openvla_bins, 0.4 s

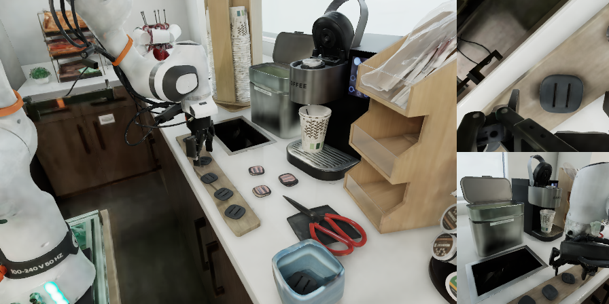R -77 21 902, 8 87 49, 35 -48 80, 84. Camera 478, -9 -87 -49

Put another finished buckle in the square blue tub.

128 128 128 128 128 128 255
